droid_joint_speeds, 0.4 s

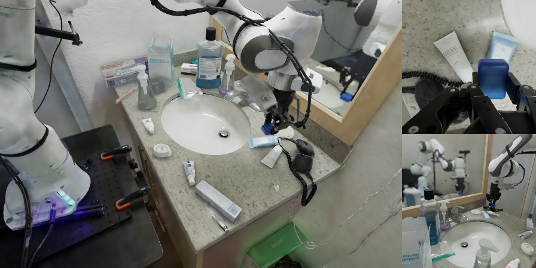R joints -6 25 -11 -107 9 135 -13, 629 -179 108, 7 2 -100, 19 98 3, 37. Camera 164 -511 570, 38 61 -69, 87 -50 3

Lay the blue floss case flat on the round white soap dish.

[0.08, 0.53, 0.00, 0.76, 0.05, -0.19, 0.57, 0.99]
